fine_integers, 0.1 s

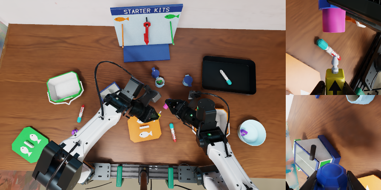R 299 -101 134, 54 65 -53, -24 -48 -84, 24. L 241 -41 134, -17 -72 -67, -49 -53 70, 15. Camera 145 6 874, 25 1 -97, 3 -100 0
29909,-10090,13395,-20798,6026,-4806,2374,24087,-4088,13449,22047,-6728,607,1493

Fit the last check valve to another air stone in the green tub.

29360,-9337,14176,-20586,5760,-4984,0,24076,-4081,13444,22050,-6725,599,0
